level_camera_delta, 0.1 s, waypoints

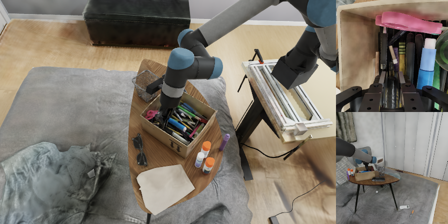R -18 713 440, -21 94 -26, 53 33 78, 13. Camera 783, 0 82 57, 100 0 0

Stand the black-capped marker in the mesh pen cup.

R495476504500500501487
